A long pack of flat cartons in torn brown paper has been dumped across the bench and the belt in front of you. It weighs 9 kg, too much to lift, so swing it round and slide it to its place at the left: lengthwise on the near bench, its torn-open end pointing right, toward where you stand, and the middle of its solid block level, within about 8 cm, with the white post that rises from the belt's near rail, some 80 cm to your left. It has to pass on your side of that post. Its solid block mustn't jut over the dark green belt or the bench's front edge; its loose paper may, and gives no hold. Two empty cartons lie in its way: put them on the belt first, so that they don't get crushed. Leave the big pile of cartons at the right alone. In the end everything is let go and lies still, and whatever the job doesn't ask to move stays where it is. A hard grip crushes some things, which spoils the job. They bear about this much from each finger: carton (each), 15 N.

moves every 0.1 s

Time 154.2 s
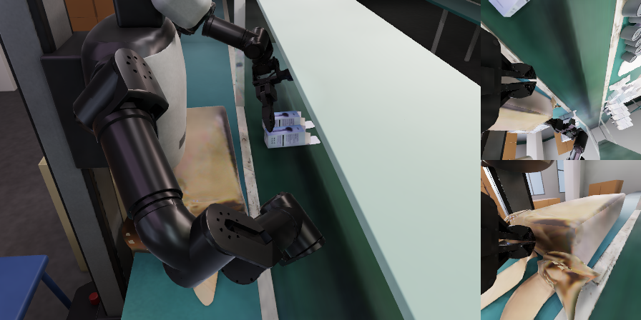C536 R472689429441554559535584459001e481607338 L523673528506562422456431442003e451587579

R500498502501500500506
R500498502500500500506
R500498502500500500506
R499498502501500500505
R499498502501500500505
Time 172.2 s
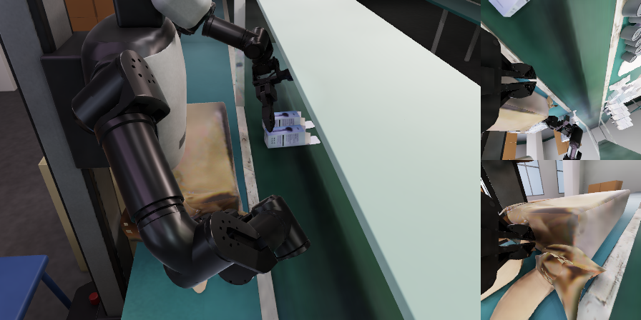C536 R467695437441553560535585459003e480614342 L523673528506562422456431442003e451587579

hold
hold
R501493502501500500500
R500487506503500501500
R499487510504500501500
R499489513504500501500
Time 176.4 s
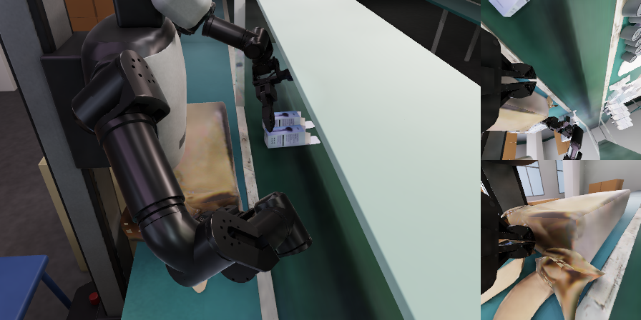C536 R467693438440554559534584458000e481614343 L523673528506562422456431442003e451587579

R500476530509502502506
R500476530509501502506
R501476529509501502506
R501475529509502502506
R500475528509502502506
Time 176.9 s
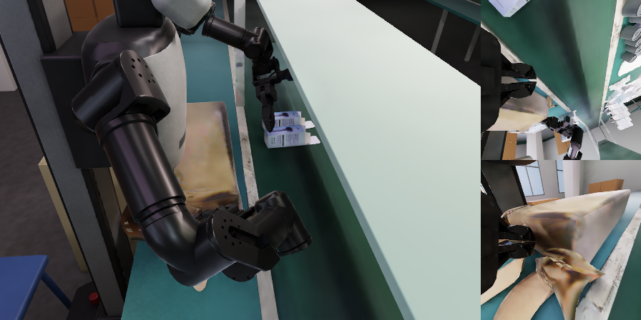C536 R467693439440554559534584458000e481615344 L523673528506562422456431442003e451587579

R500475528509502502506
R500475528509502502506
R500475528509502502506
R500475529509502502506
R500475529509502502506
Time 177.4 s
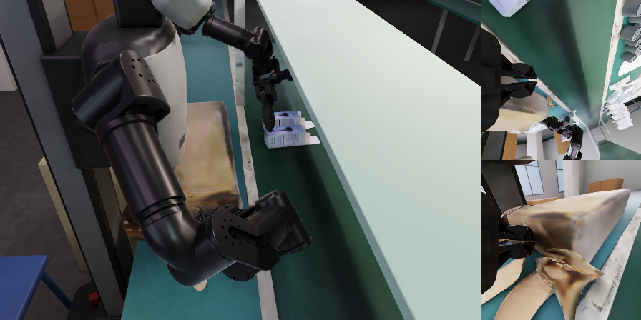C536 R467693439440554559535584458000e481615344 L523673528506562422456431442003e451587579

R499475530510502502506
R499474530510502503506
R500474530510502503506
R500474529509501502506
R499474529509501502506
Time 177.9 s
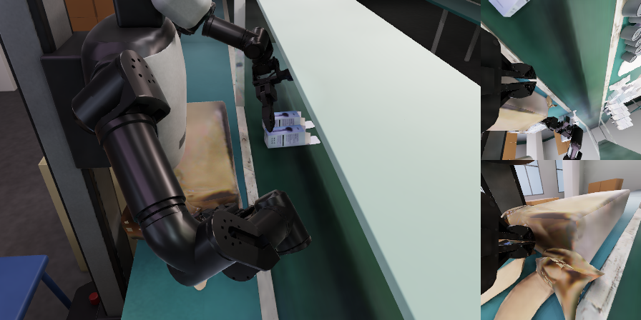C536 R467693440441554559535584458000e481615344 L523673528506562422456431442003e451587579

R499474530509502503506
R499474530510502503506
R499474530510501503506
R498470535511502503506e504503506
R498474531509502502506
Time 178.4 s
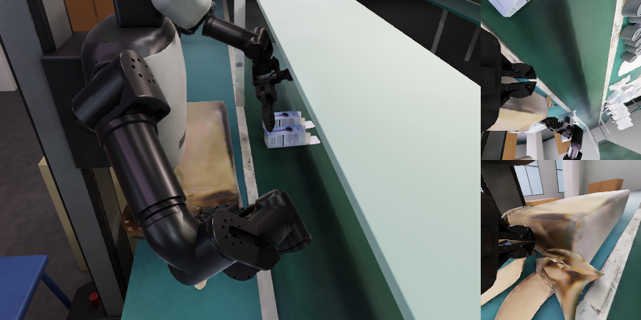C536 R467692441441554559535584458000e481615344 L523673528506562422456431442003e451587579

R498475529509502503506
R498475526509501503506
R500500500500500500506
R500500500500500500506
R500498502501500500506
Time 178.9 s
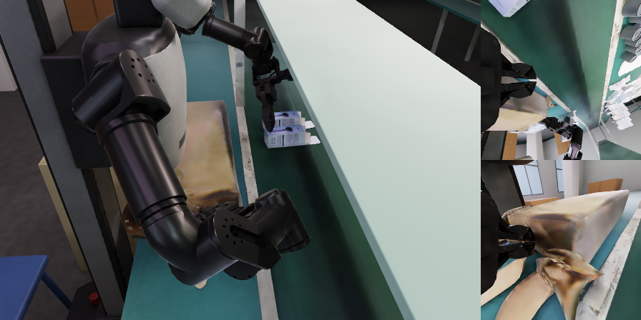C536 R467692441441555559535584458001e481615344 L523673528506562422456431442003e451587579

R500498502501500500506
R500498502501500500506
R499498502501500500506
R499498503501500500505
R499498502501500501505
R499498502501500501505
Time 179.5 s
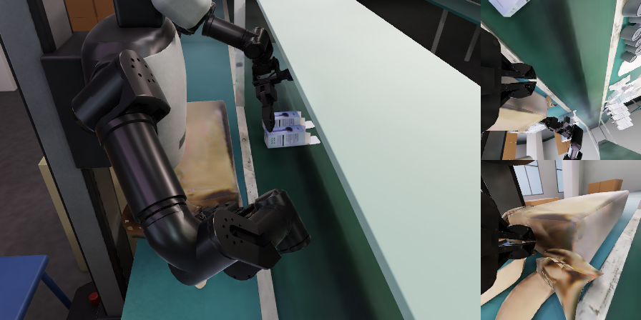C536 R467692441441554560535584458002e481614344 L523673528506562422456431442003e451587579

R499498502500500500505
R499498502500500500505
R499498502501500500505
R499498502501500501505
R499498502501500501505
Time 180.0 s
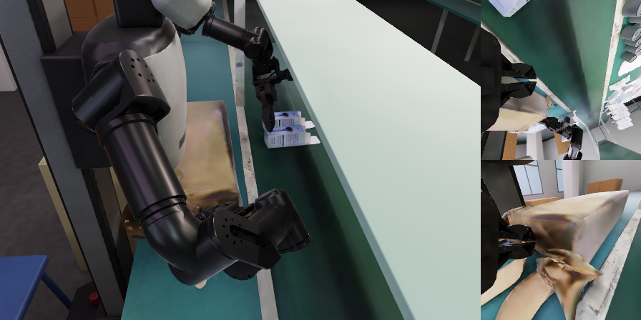C536 R467692441441555560535584458002e482614344 L523673528506562422456431442003e451587579

R499494504502497498505
R499491506504494495505
R499489510505492494505
R498487513505492495505
R498486515506492495505
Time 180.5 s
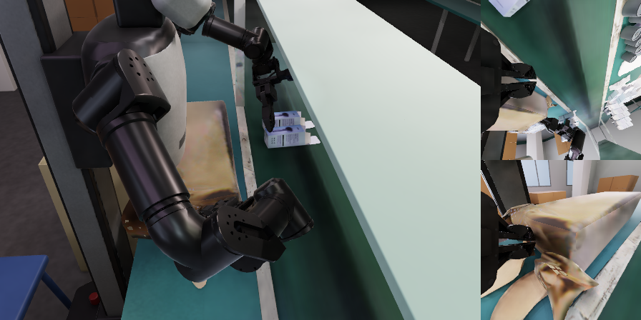C536 R468692441440560554547580463001e484614345 L523673528506562422456431442003e451587579

R497485518507492495505
R496485519508492495505
R496484521509492495506
R496484521510492496506
R496483522510492496506
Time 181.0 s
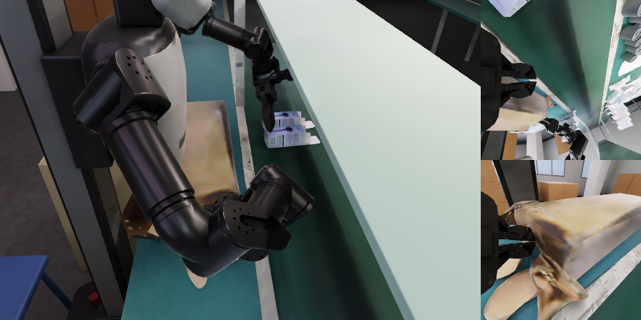C536 R468692441440565547561575474000e486613347 L523673528506562422456431442003e451587579

R495483522509495498506
R494482523508498501506
R494482524507500502506
R493482524507500502506
R494481524507500502506
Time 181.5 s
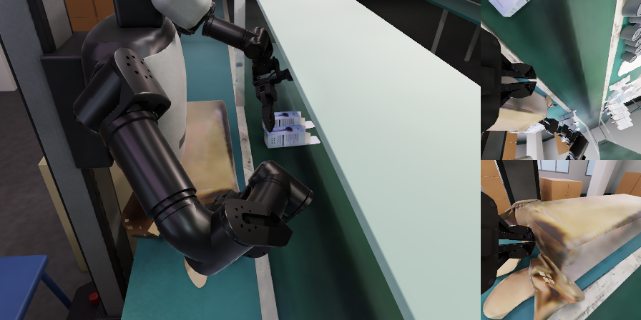C536 R468692441441566546563574476000e487613348 L523673528506562422456431442003e451587579

R494481524507500503506
R494480524508500503506
R494480524508500503506
R494480525508500502506
R493481526508500502506
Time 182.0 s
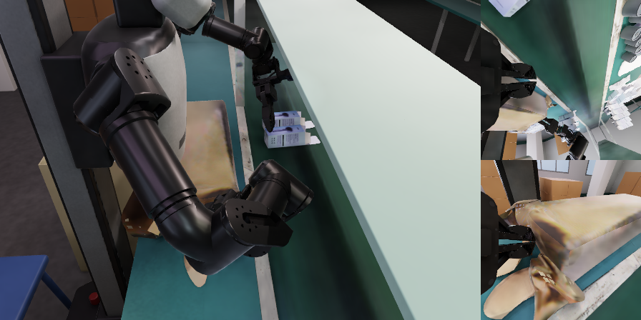C536 R468691442441566546563574476000e487613348 L523673528506562422456431442003e451587579

R493480526508500503506
R492479531508500503506e504503508
R493481528508500502506
R494481526508500502506
R495481524507501502506
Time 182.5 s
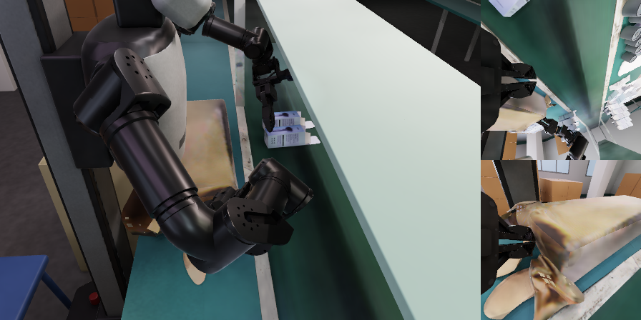C536 R468691444441566546563574476000e488613349 L523673528506562422456431442003e451587579

R495481524507501502506
R495481524507500502506
R495481525508500502506
R495480525508500503506
R494478529509500503506e504502506
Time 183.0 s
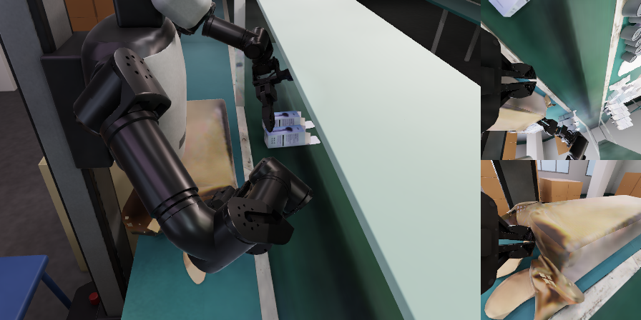C536 R467690444440566546563574476000e488613349 L523673528506562422456431442003e451587579

R495481526508501502506
R495481526507501502506
R495481525507501502506
R494479529508501503506e504503507
R494481527508500502506
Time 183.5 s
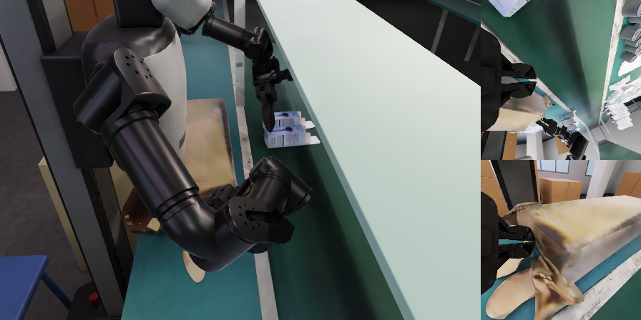C536 R467690445441566546563574476000e488614350 L523673528506562422456431442003e451587579

R495481526508501502506
R494480529508501503506e503503507
R494482527507501502506
R495482527507500502506
R494482531508501502506e504504509
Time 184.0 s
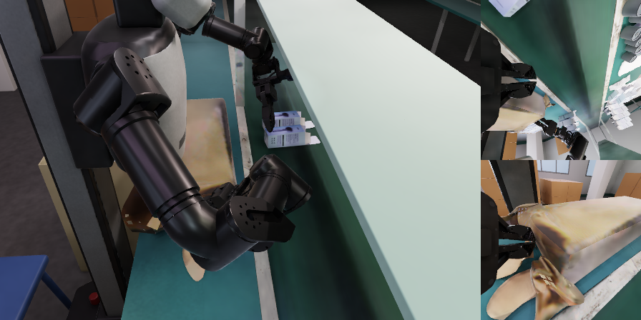C536 R466689446440566546563574476000e489614350 L523673528506562422456431442003e451587579

R495483529508501502506
R495482530508502502506e503502506
R496484527507502502506
R496483529508502502506e503502506
R497485527507502501506e505500506
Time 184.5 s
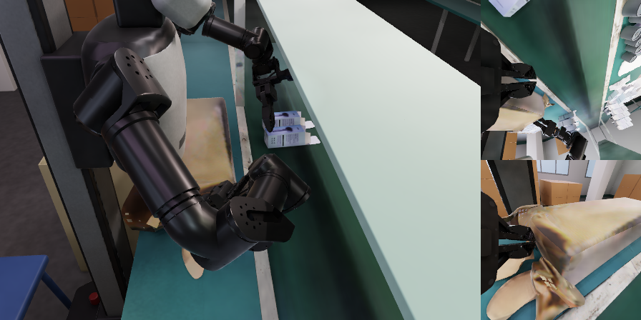C536 R465688447440565546562575476000e489614351 L523673528506562422456431442003e451587579

R499484525507501501506e504500505
R499485526507501501506
R499483528508502501506e503502507
R500485527507502501506
R501484525507502501506
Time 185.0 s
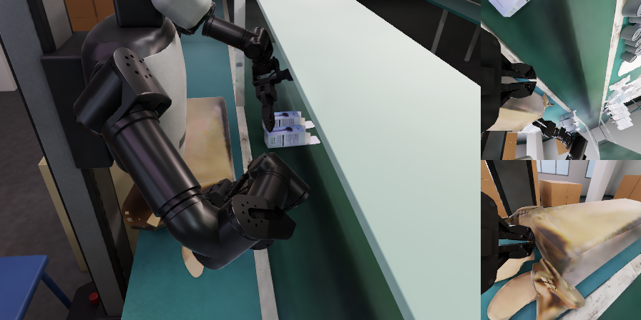C536 R465688449440565546562575477000e489614351 L523673528506562422456431442003e451587579

R501483524507501501506
R501483524507502501506
R501483525507502501506
R500483525507502501506
R500482526507502501506
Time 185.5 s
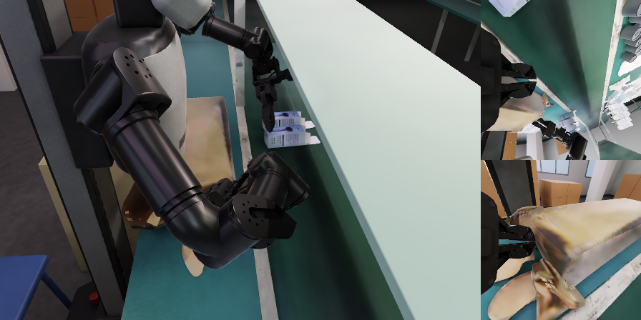C536 R465688449440565546563574476000e490614352 L523673528506562422456431442003e451587579

R500482526507502501506
R501481526507501502506
R501481525507501502506
R500481525507502502506
R499481525507502501506
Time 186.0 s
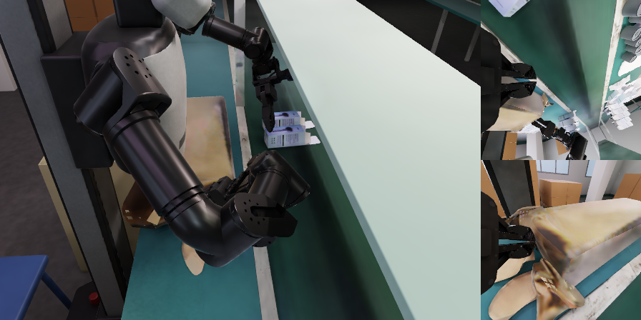C536 R465688450440566546563574476000e490614353 L523673528506562422456431442003e451587579

R499481526507502502506
R499481526508502502506
R499481526508502502506
R499481526508502502506
R499481526508502502506
R498480527508502502506
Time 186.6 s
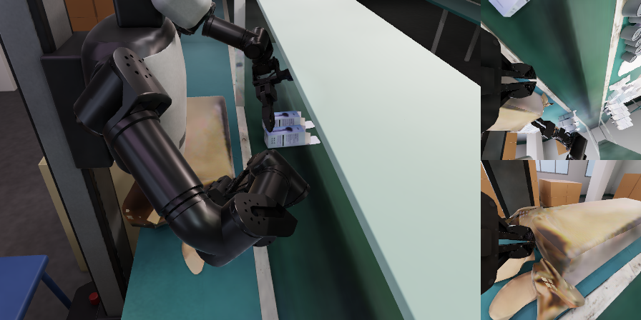C536 R465687451440566546563574476000e490615353 L523673528506562422456431442003e451587579

R498480528507502502506
R499479528507502502506
R499479527508501502506
R499480525508501502506
R498480525507502502506
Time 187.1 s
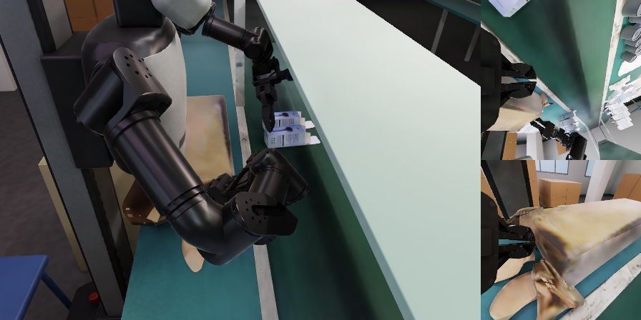C536 R464687453441566546563574476000e491615354 L523673528506562422456431442003e451587579

R498480526507502502506
R498480526508502502506
R498480526508501502506
R498479530508502502506e504502507
R498481528507502502506
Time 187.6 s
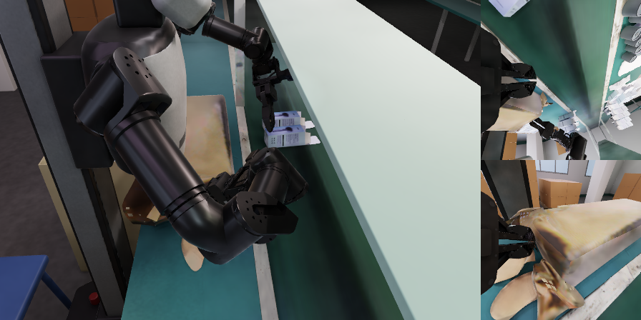C536 R464686454441566546563574476000e491615355 L523673528506562422456431442003e451587579

R499480526507502502506
R499480525507502502506
R499481526508502502506
R498481527508502502506
R498481526508502502506
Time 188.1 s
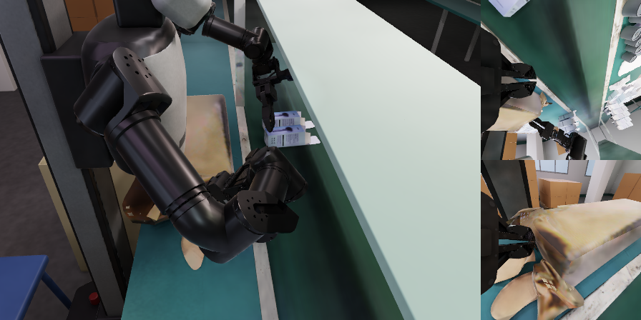C536 R464686454441566546563574476000e491615355 L523673528506562422456431442003e451587579

R499480526507502502506
R499481525507502502506
R499481524507502503506
R500500500500500500506
R500500500500500500506
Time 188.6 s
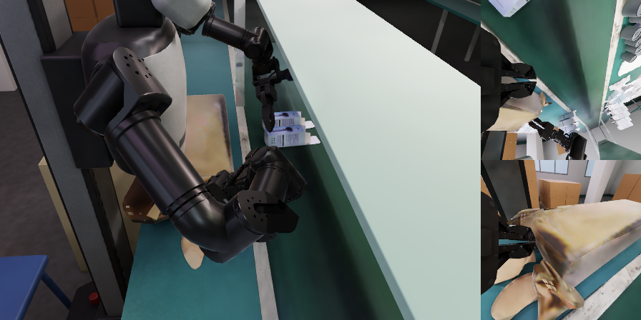C536 R464686455440566546563574476000e492616356 L523673528506562422456431442003e451587579

R500499501501500500506
R500499501501500500506
R500499501500500500506
R500499501500500500506
R500499502500500500506
